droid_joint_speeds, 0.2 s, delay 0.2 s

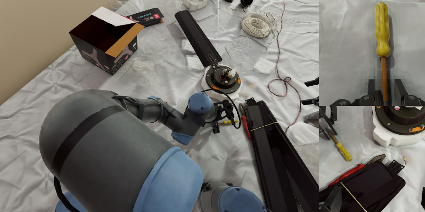R joints -128 -91 -102 -82 120 260, 372 -540 259, 25 43 -87, 87 -50 0, 88. L joints -127 -117 -120 -11 69 40, 339 -287 18, 7 -49 -87, -99 -15 0, 24. Camera 70 -3 750, 45 0 -89, 1 -100 0

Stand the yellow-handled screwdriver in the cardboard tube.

[0.00, 0.00, 0.00, 0.00, 0.00, 0.00, 0.00, 0.01, 0.13, 0.02, -0.17, 0.00, 0.02, 1.00]
